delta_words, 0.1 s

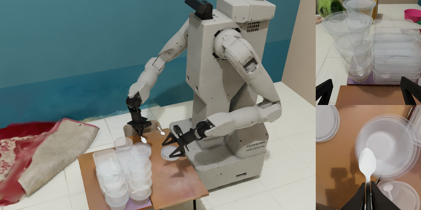R -103 1250 1525, 17 97 -19, -74 0 -68, 8. L 49 1145 1275, -87 37 -34, -36 1 93, 89. Camera 1408, 0 56 83, 100 0 0

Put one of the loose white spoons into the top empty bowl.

R left 11 up 16 near 43 tipaway 7 ccw 7 tipleft 8 close 7 L right 0 tipaway 0
